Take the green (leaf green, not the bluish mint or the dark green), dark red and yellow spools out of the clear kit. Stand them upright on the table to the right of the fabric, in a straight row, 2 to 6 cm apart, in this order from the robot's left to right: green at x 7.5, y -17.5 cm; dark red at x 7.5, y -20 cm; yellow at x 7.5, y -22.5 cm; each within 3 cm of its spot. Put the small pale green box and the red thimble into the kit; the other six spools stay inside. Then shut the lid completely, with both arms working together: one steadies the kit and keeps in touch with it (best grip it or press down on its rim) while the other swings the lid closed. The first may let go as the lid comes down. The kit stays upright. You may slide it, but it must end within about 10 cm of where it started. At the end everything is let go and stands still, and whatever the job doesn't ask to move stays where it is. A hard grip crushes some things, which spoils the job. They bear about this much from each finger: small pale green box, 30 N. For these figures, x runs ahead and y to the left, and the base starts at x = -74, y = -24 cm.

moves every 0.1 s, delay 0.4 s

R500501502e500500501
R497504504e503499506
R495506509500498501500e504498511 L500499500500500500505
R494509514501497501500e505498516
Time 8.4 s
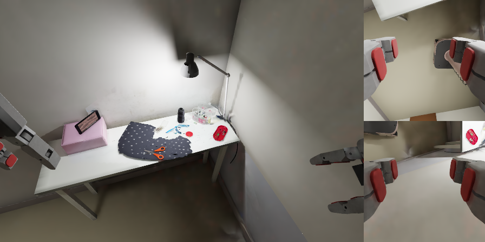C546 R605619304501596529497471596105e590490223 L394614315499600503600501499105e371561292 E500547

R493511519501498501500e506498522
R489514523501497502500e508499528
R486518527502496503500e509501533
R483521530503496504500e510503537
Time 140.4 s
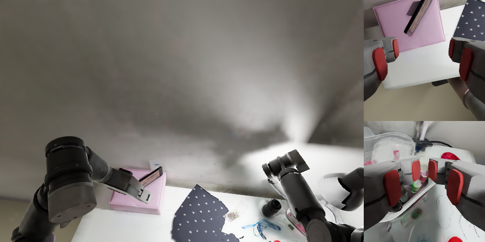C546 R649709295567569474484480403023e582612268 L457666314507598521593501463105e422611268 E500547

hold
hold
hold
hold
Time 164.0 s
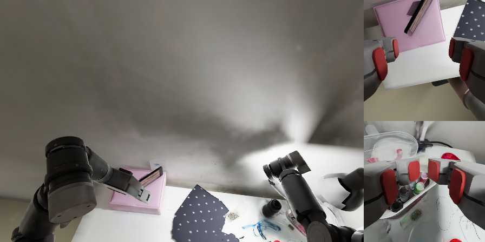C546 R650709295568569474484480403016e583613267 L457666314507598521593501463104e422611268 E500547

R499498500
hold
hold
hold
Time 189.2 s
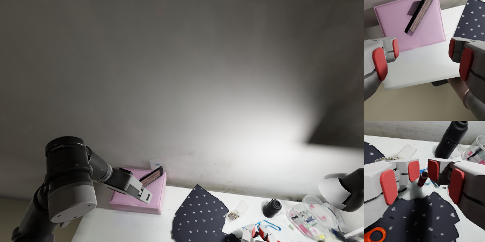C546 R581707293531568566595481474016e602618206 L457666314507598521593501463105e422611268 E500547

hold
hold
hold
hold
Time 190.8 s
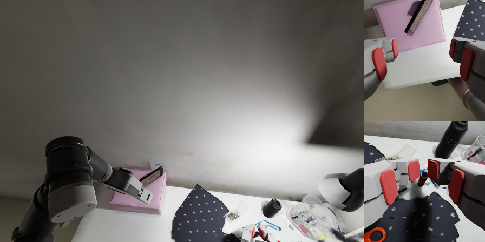C546 R581707293531568566595481474016e602618206 L457666314507598521593501463105e422611268 E500547

hold
hold
hold
hold
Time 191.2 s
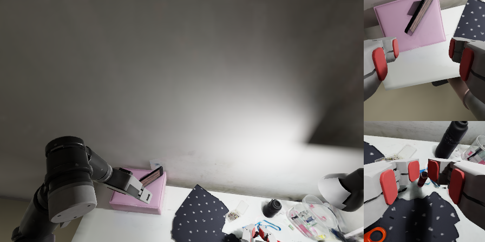C546 R581707293531568566595481474016e602618206 L457666314507598521593501463104e422611268 E500547

hold
hold
hold
hold
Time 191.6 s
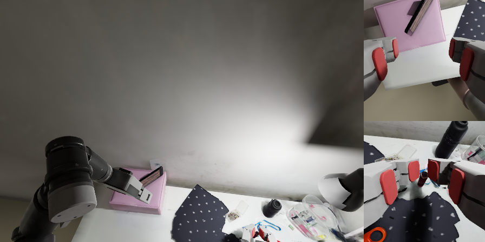C546 R581707293531568566595481474016e602618206 L457666314507598521593501463105e422611268 E500547

hold
hold
hold
hold
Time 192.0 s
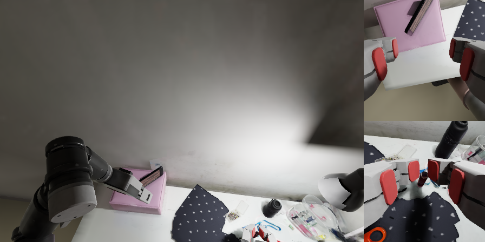C546 R581707293531568566595481474016e602618206 L457666314507598521593501463105e422611268 E500547

hold
hold
hold
hold
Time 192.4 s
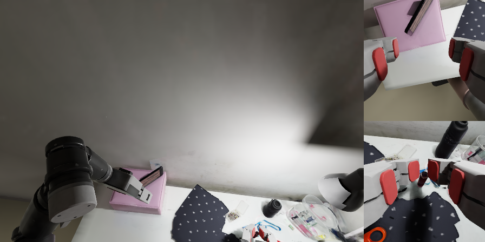C546 R581707293531568566595481474016e602618206 L457666314507598521593501463105e422611268 E500547

hold
hold
hold
hold
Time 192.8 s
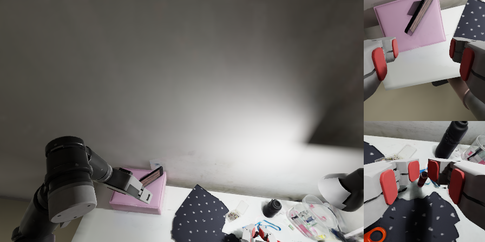C546 R581707293531568566595481474016e602618206 L457666314507598521593501463106e422611268 E500547

hold
hold
hold
hold
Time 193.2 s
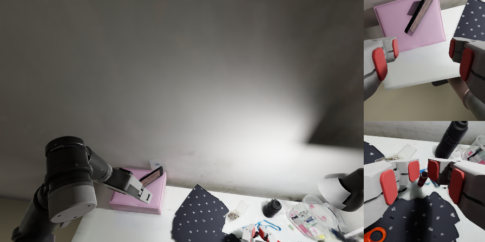C546 R581707293531568566595481474016e602618206 L457666314507598521593501463104e422611268 E500547

hold
hold
hold
hold
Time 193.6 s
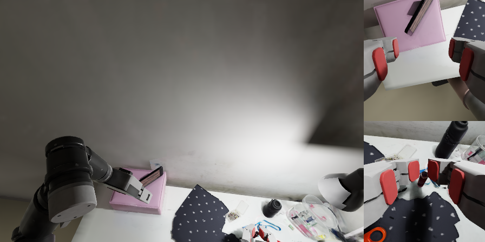C546 R581707293531568566595481474016e602618206 L457666314507598521593501463105e422611268 E500547

hold
hold
hold
hold
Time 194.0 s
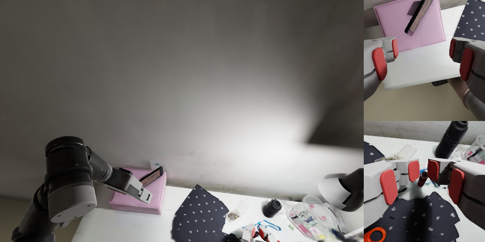C546 R581707293531568566595481474016e602618206 L457666314507598521593501463106e422611268 E500547

hold
hold
hold
hold
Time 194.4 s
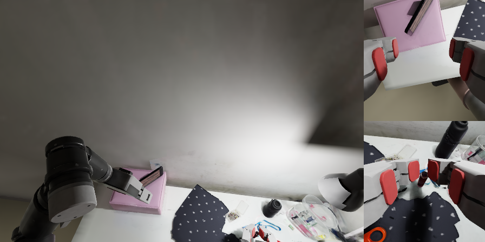C546 R581707293531568566595481474016e602618206 L457666314507598521593501463105e422611268 E500547

hold
hold
hold
hold
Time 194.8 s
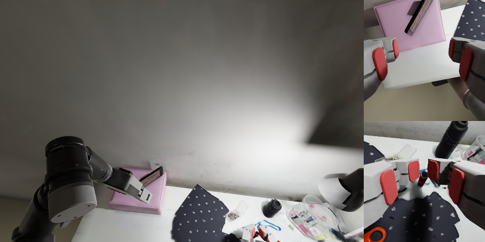C546 R581707293531568566595481474016e602618206 L457666314507598521593501463105e422611268 E500547

hold
hold
hold
hold
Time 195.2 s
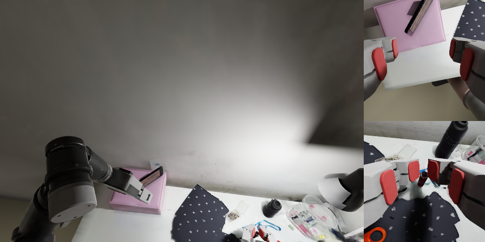C546 R581707293531568566595481474016e602618206 L457666314507598521593501463105e422611268 E500547

hold
hold
hold
hold
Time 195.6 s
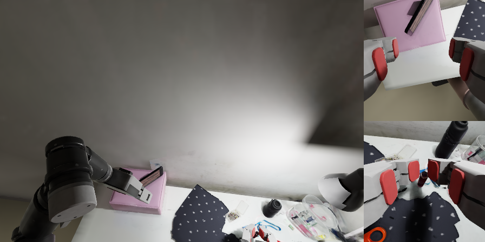C546 R581707293531568566595481474016e602618206 L457666314507598521593501463104e422611268 E500547

hold
hold
hold
hold
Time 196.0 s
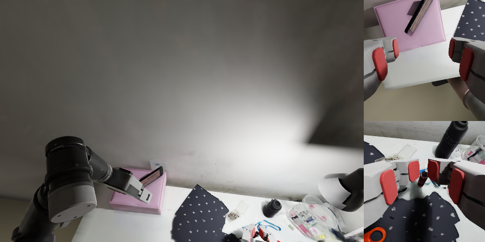C546 R581707293531568566595481474016e602618206 L457666314507598521593501463105e422611268 E500547

hold
hold
hold
hold
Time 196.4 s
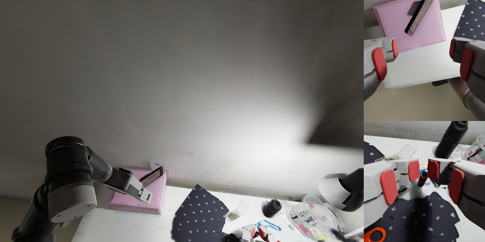C546 R581707293531568566595481474016e602618206 L457666314507598521593501463105e422611268 E500547

hold
hold
hold
hold
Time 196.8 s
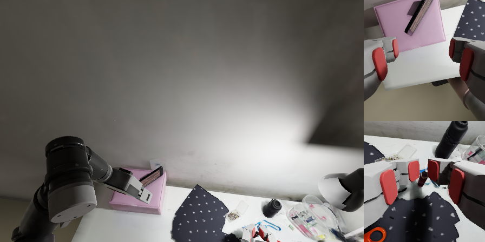C546 R581707293531568566595481474016e602618206 L457666314507598521593501463104e422611268 E500547

hold
hold
hold
hold
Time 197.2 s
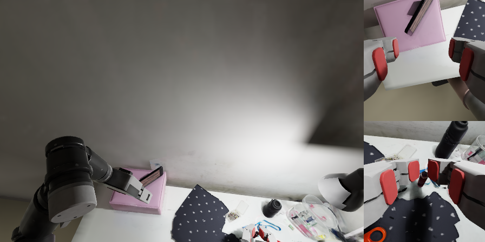C546 R581707293531568566595481474016e602618206 L457666314507598521593501463105e422611268 E500547

hold
hold
hold
hold
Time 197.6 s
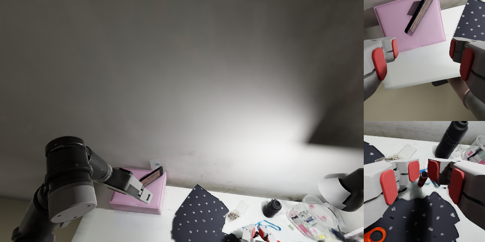C546 R581707293531568566595481474016e602618206 L457666314507598521593501463105e422611268 E500547

hold
hold
hold
hold
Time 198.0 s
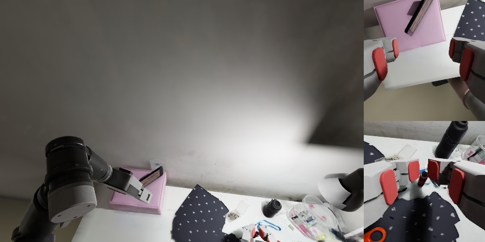C546 R581707293531568566595481474016e602618206 L457666314507598521593501463104e422611268 E500547

hold
hold
hold
hold
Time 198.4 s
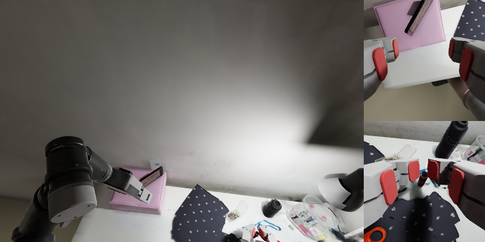C546 R581707293531568566595481474016e602618206 L457666314507598521593501463105e422611268 E500547

hold
R499500500
R498500500
R497501500
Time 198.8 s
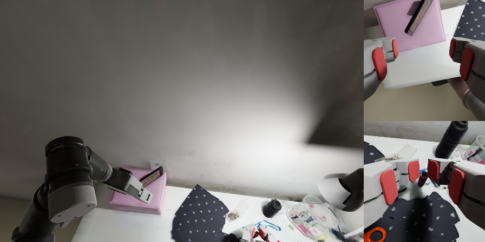C546 R581707293531568566595481474016e602618206 L457666314507598521593501463106e422611268 E500547

R497501499
R498500499
R498500500
R498501500
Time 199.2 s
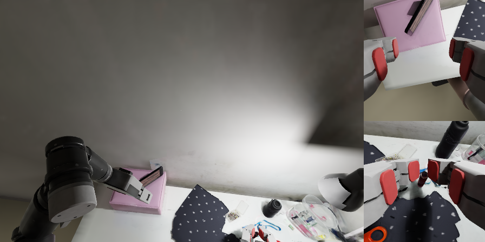C546 R580707293531568566595481474016e602618206 L457666314507598521593501463105e422611268 E500547

R498501500
R498501500
R499502500
R500502500
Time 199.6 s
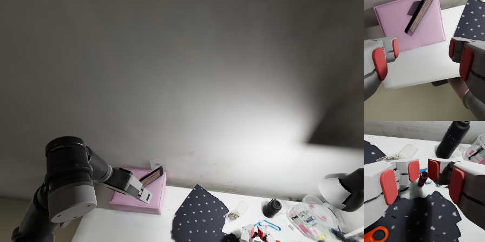C546 R580707293531568566595481474016e601618206 L457666314507598521593501463104e422611268 E500547

R500502500
hold
hold
hold
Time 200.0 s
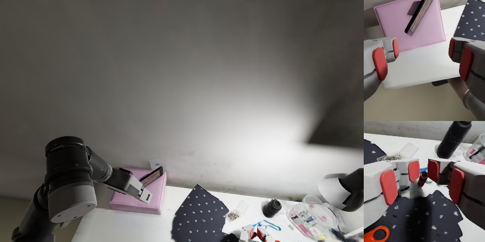C546 R579708293531568566595481474016e600618206 L457666314507598521593501463105e422611268 E500547

hold
hold
hold
hold
